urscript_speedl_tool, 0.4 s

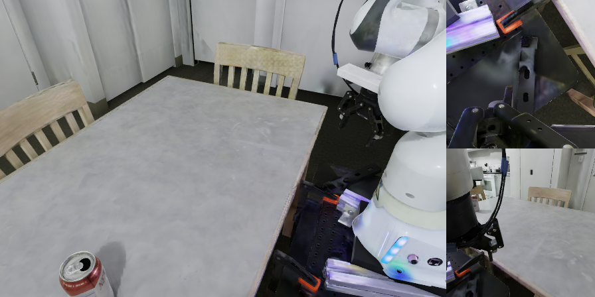R 345 438 651, -23 97 -12, -48 0 88, 88. Camera 558, 0 59 81, 100 0 0

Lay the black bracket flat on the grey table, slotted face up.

speedl(in_tool([-0.002, -0.002, 0.002, 0.00, 0.01, 0.02]), a=5)
rq_move(0)
